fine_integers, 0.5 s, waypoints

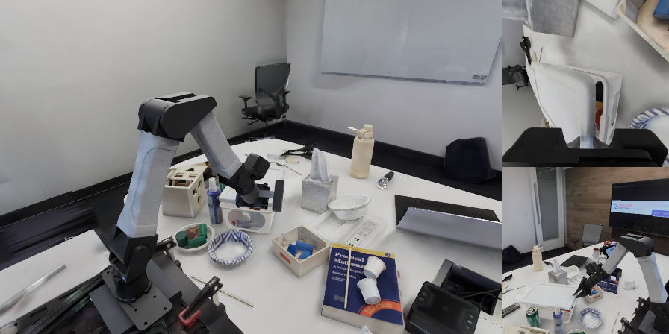R 431 106 152, 60 35 -72, -63 -36 -69, 19. Camera -105 -469 663, 63 63 -44, 69 -72 -4
43073,10555,15203,-21076,12190,-4897,1894

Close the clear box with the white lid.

42205,10600,14184,-20777,12242,-4969,1273
